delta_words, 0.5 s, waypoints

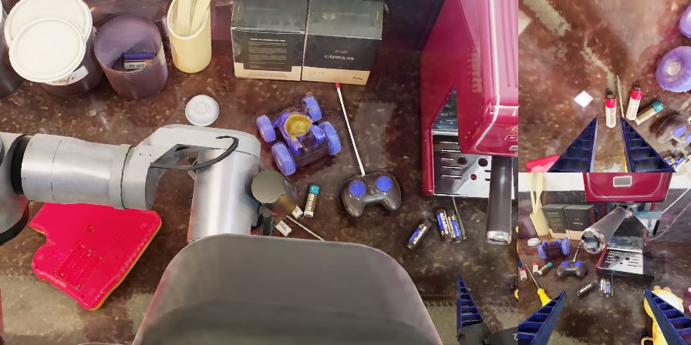R 313 807 155, -21 28 94, 98 1 21, 103. L 19 899 250, 17 97 17, 67 -24 70, 31. Camera 931, 0 94 34, 100 0 0

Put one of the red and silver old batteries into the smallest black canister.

L right 1 down 13 away 3 tipaway 0 open 1
